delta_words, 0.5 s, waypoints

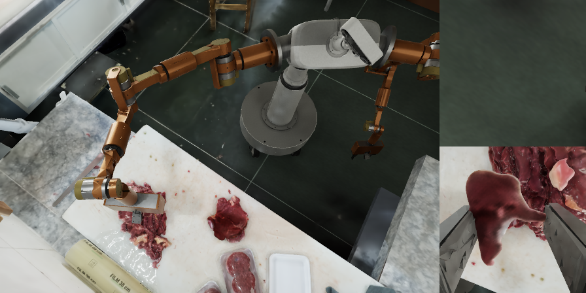R -248 928 155, 0 100 -1, -100 0 8, 32. L 898 1660 605, 0 97 -24, -100 -1 -3, 84. Base. Head -47 40. Camera 1141, 0 93 38, 100 0 0

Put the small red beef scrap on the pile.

R left 58 down 73 away 20 cw 13 close 32 L right 1 away 1 tipaway 0 close 1 B500500503 E500500
